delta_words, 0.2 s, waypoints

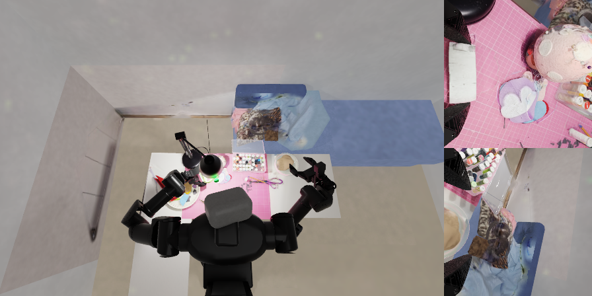R 436 1154 315, -34 56 75, 91 -1 42, 92. L -140 1362 258, 46 86 21, 43 -1 -90, 84. Camera 1394, -1 95 32, 100 1 0

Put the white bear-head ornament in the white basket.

L left 3 up 9 near 1 tipaway 1 ccw 1 tipright 1 close 6
